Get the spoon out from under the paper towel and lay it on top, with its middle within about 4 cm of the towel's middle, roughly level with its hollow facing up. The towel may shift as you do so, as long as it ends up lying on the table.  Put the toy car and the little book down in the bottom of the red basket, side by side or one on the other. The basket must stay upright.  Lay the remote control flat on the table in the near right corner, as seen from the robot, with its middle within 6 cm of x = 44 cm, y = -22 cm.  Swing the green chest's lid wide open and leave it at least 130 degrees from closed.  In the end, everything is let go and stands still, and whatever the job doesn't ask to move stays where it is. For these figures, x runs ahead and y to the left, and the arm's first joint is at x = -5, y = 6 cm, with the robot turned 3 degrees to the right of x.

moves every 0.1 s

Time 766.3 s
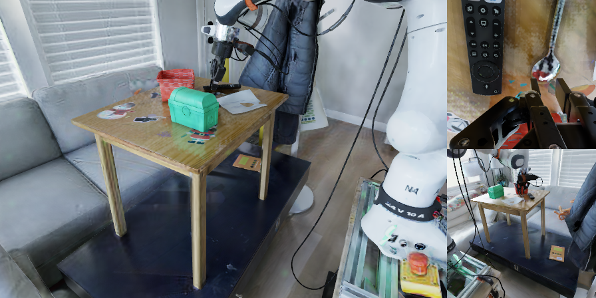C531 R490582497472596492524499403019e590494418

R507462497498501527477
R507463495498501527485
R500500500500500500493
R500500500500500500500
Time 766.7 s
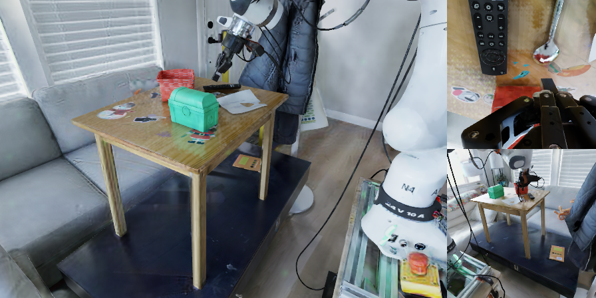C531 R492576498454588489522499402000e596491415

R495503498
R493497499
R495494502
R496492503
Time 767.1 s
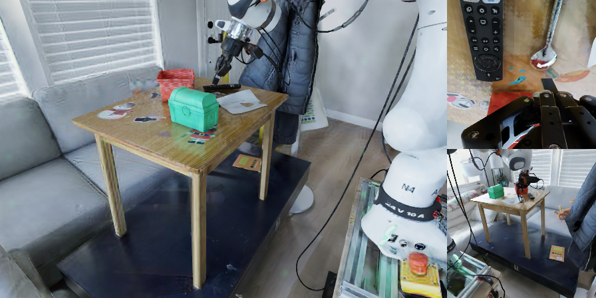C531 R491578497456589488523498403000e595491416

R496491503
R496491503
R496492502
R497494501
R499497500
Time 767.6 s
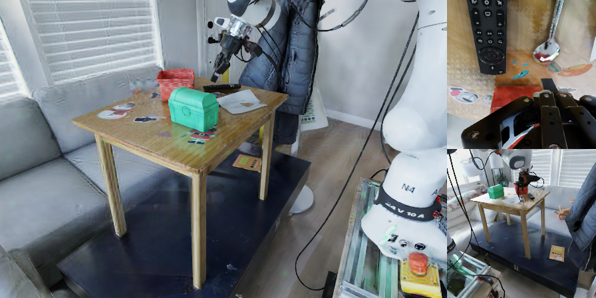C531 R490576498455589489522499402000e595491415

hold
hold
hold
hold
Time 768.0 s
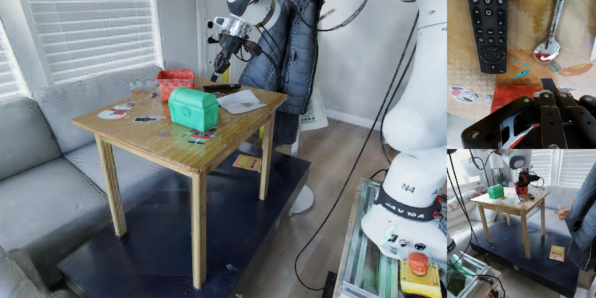C531 R490576498455589490522500402000e595491415

R501504499501501493540
R501507499502502486540
R499509498503503481540
R497510498504504480540
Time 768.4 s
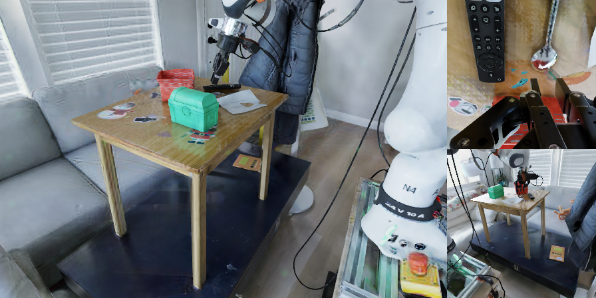C531 R491577497468594493520500402028e593492415

R497511500504505479531
R499512502503505479521
R499512504503505479512
R499512505503505478500
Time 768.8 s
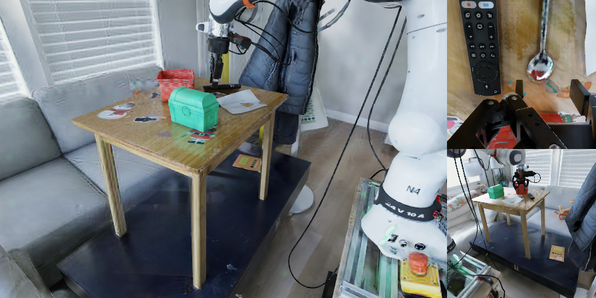C531 R491580496489599499515501401054e587495417

R498513505502504485500
R496514505500502491500
R498514505499501496500
R501510505
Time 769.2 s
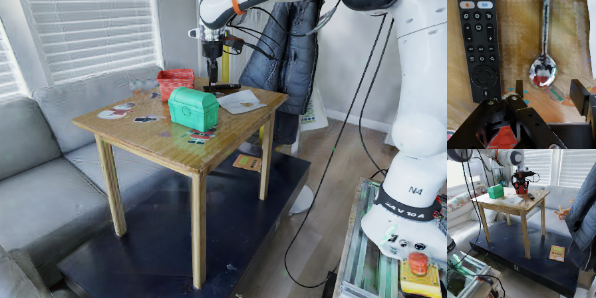C531 R490584496499600501513501401054e582499419

R502509504
R501509501
R500510500
R500511500
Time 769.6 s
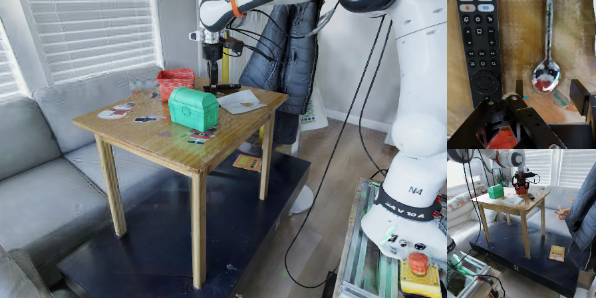C531 R490586497500600500513500401054e581500420

R500509500
R500507500
R499504501
R499503501
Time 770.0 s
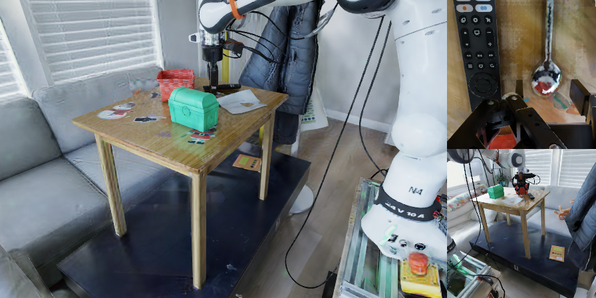C531 R490587497500600500513500401054e581500420

R499503501
R499503501
R499503501
R499502501
R499502501
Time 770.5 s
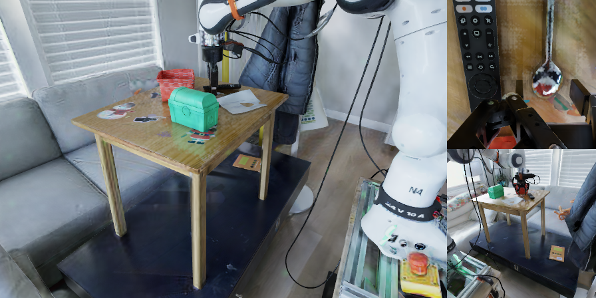C531 R490588497501600500513500401054e581500420

hold
hold
hold
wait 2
R501502497500498501494
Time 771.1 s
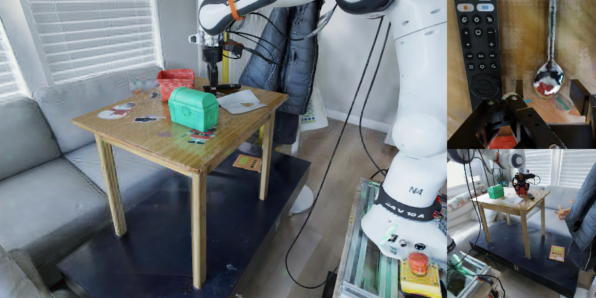C531 R490588497500600501513500401053e581501420

R502505496499497501494
R503507495499496501500
R504508495499496501500
R504508495499497501500
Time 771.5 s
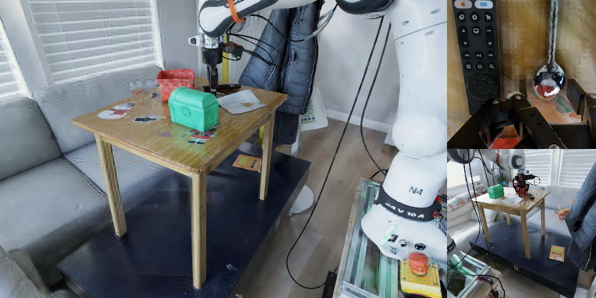C531 R490590497500600501514501401048e581501420

R504507496
R504505497
R504504497
R504504497
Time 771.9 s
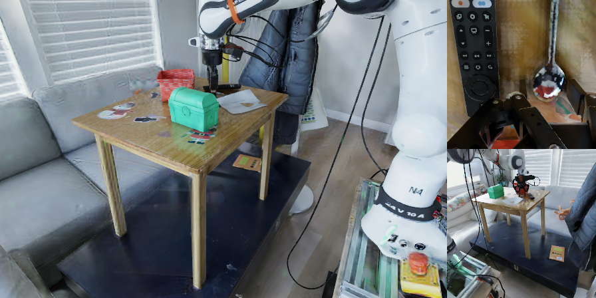C531 R490590497500600501515501401048e581501420

R504504497499498501460
R504504497499498501460
R504505497499499500460
R505506498499499500466
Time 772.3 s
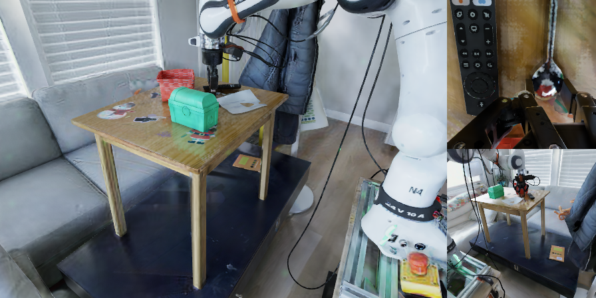C531 R490590497499600501516501401034e581500420

R505506498499499500466
R505506498499499500466
R505506498
R505506498
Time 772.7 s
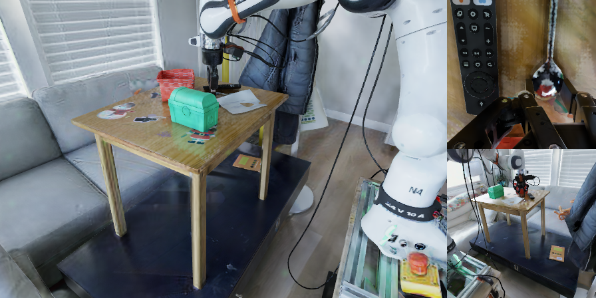C531 R490590497498600501516502401034e581500420

R505506498
R505506498
R505506498
R505506498
R505506498
R505506498
R505506498
R505506498
R505506498
R505506498
R505504498498500499514
R505501498498500499512
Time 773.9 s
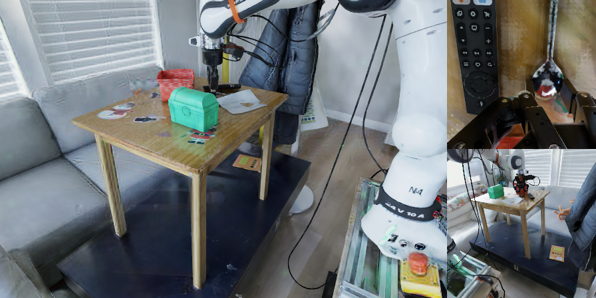C531 R490590497498600501516501401037e581500420

R506500498498500499512
R507498498498500499505
R505497497
R505497497
R505497497
R505497497
R505497497
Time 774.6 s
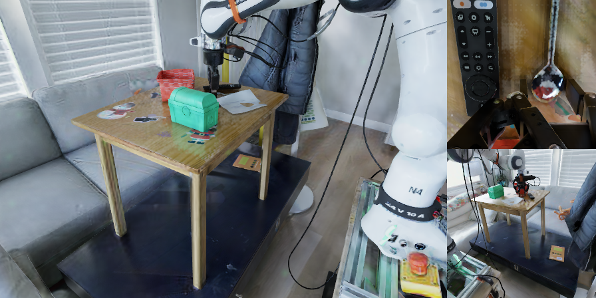C531 R490590497498600501516501401046e582500420

R505497497
R504497497
R503497497
R500497497
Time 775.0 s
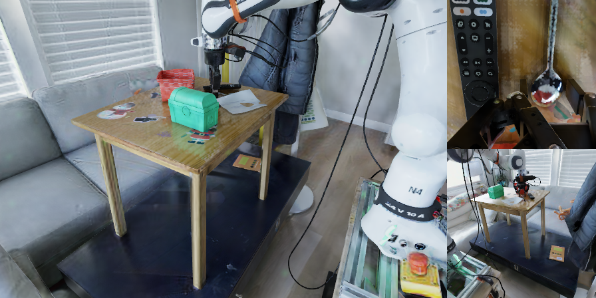C531 R492590497499600500516500401046e582500420

R499497497
R499497498
R499497498
R499497500
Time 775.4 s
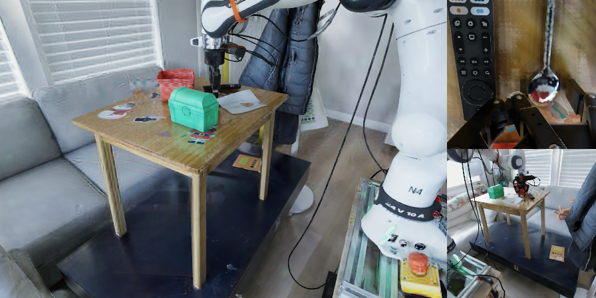C531 R492590496499600499517499401046e582500420

R499497500
hold
hold
hold
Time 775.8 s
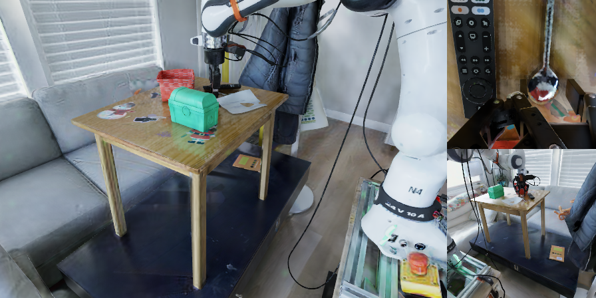C531 R492589496499600499517500401046e582499420

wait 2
R499503502
R499505503
R499505503
R499505502
R498505502501500500460
R498505502501500500460
R498504502501500500460
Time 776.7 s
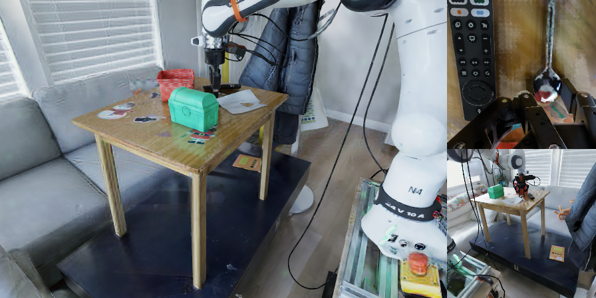C531 R492590496499600499516499401034e582499420

R498504503501500500466
R498504503501500500466
R498504503501500500466
R498504503
R498504503
R498504503
R498504503
R498504502
R498504502
R498504502
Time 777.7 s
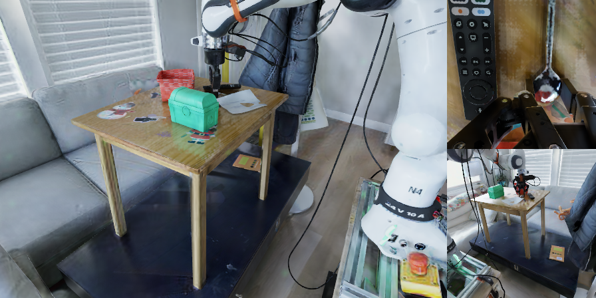C531 R492590496499600500517500401034e582499420

R498504502
R499504501
R499504501
R499504501
R499504501
R497491505499500507490
R495478508498500514490
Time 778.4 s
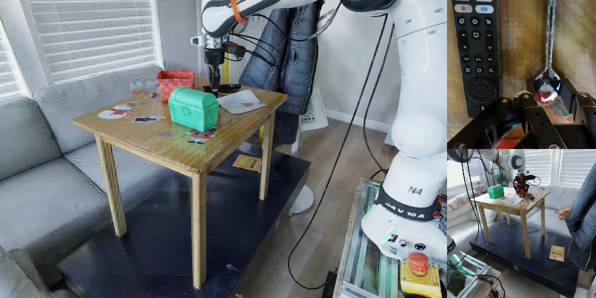C531 R491589497496600500516501401034e583499420

R496470508496500521490
R501463504495499525490
R506460499495499527490
R508460494496499528490
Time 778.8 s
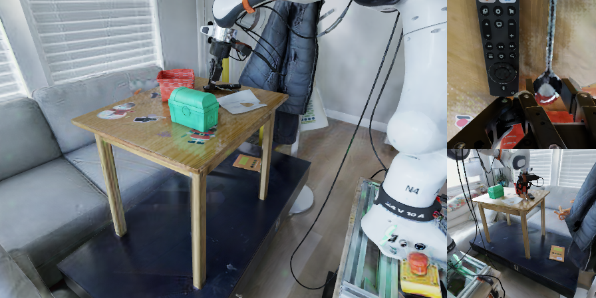C531 R488582502472596496515500401034e589496420

R509460490497499527490
R509462488497500527490
R509460488497500527490
R509457489498500527490
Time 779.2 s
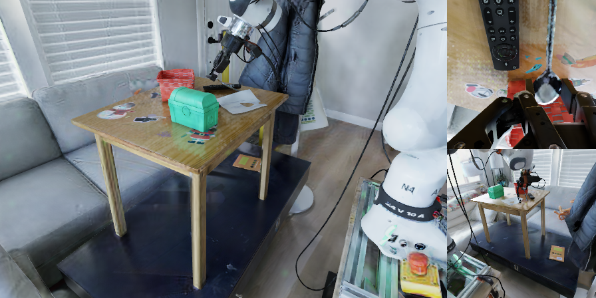C531 R489573502446584492514499401034e596491416

R509456490498499527490
R508456491499499527490
R507457491499499528490
R507459490499499528490
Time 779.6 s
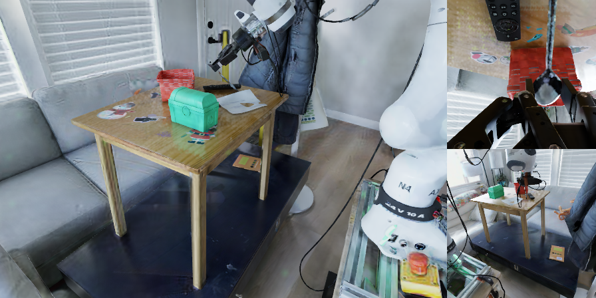C531 R490564503425565491511499401034e601488412

R506461488498498528490
R506461488498498529490
R506461489499498529490
R507461490499498530490
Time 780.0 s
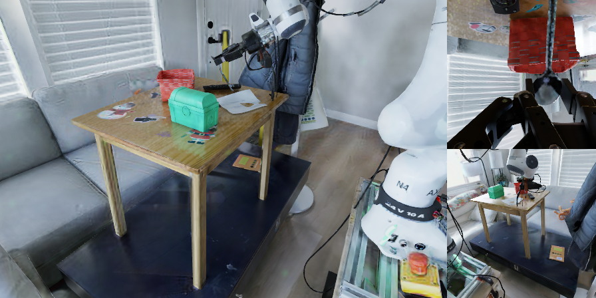C531 R492558502410542490510498401034e604487411

R508465490499498530490
R508468491500498530490
R506473493501498523490
R504479495502499519490
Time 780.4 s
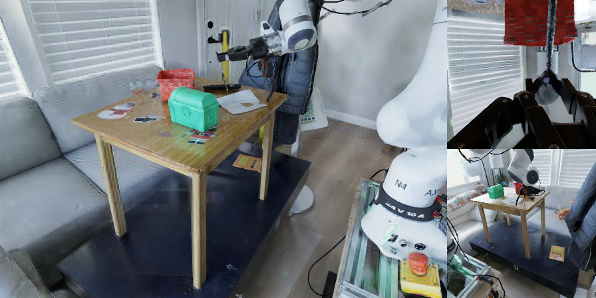C531 R495555501403520490510497401034e606488413

R503482496502499518490
R502483496502499519490
R504485497501498519490
R503484499502498515490
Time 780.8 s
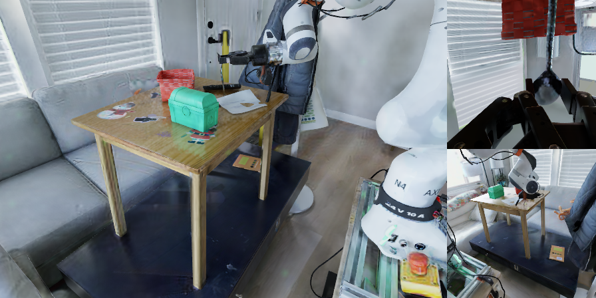C531 R496556501401507490510497401034e607489416

R502481500503499512490
R501482499503499508490
R500482498504499506490
R500482498504499506490
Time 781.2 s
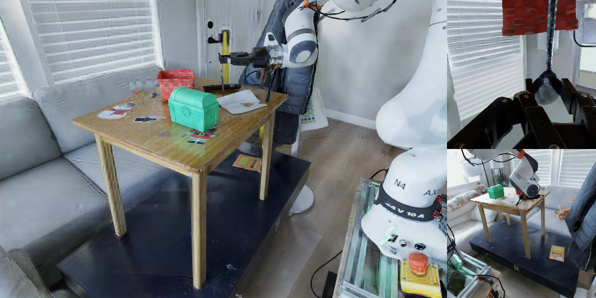C531 R496556501401503490510497401034e608490417

R500482498504499506490
R500483498503499505490
R501487499502500503490
R501491500
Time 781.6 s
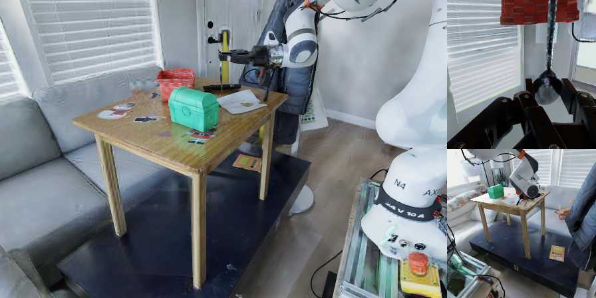C531 R496553501401499489511500401034e608490417

R501493500
R500495499
R500497499
hold
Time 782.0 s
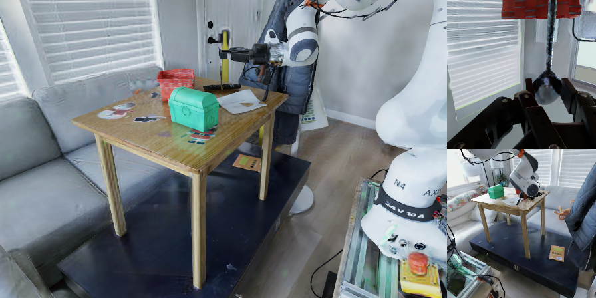C531 R496551501401499489511502401034e608489416

hold
R500502499
R500502499
R500502499
R500502500
hold
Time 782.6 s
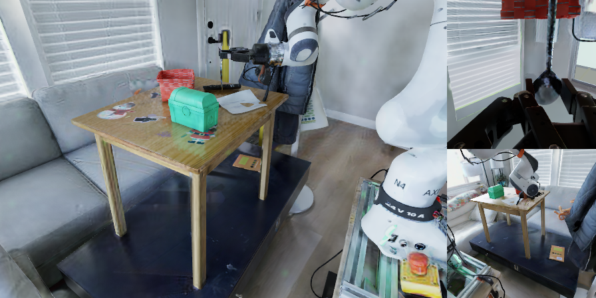C531 R496552500401499489511501401034e608489416

hold
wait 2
R503510501
R507520501
R514522502
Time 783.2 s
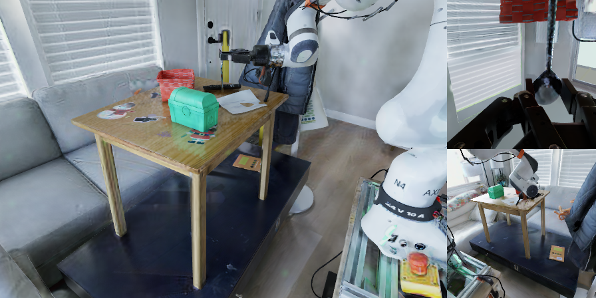C531 R497554500401500490510499401034e608489416

R519522504
R524518505501499499490
R527516504502498497490
R532518503503497492490
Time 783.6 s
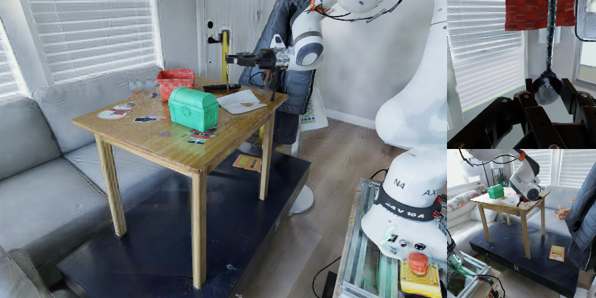C531 R503556502400500491509498400034e610489417

R537522501504497486490
R541527501504498480490
R545532501503499475490
R544539501503499471490
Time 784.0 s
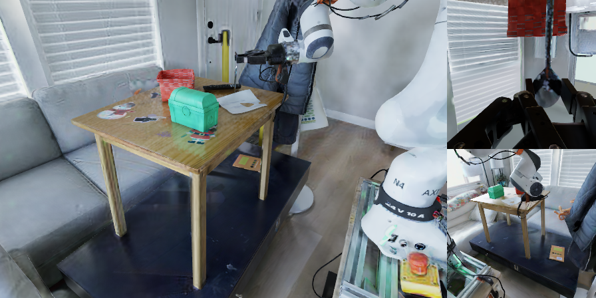C531 R513556503401512489511500401034e611487413

R542546501504500468490
R538552500504500466490
R534558500504500465490
R529562499504500464490
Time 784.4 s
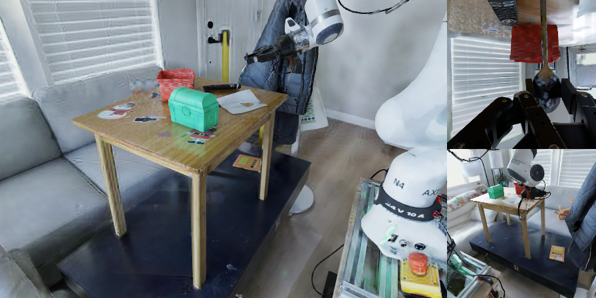C531 R522558504407536491510500401034e611484405

R525566499504499464490
R519569497504498464490
R514567496503497465490
R509555496503498468490
